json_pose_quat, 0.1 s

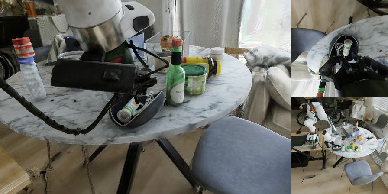R 381 -370 57, 39 14 -91, -33 95 0, 39. Camera 98 -650 262, 69 56 -46, 60 -80 -6
{"arm": {"position": [0.381, -0.370, 0.057], "rotation": [0.211, -0.161, 0.963, 0.038], "gripper": 0.039}}

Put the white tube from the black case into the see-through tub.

{"arm": {"position": [0.379, -0.369, 0.053], "rotation": [0.211, -0.172, 0.961, 0.040]}}
